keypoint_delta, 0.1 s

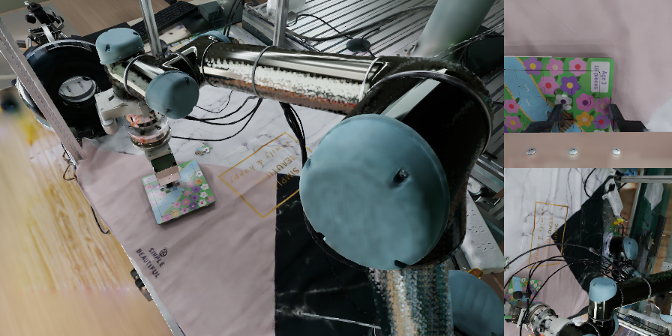R -207 673 477, 2 100 -4, -45 5 89, 52. Camera 696, 2 80 60, 100 -3 0

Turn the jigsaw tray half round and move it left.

R501506500493501510503500491
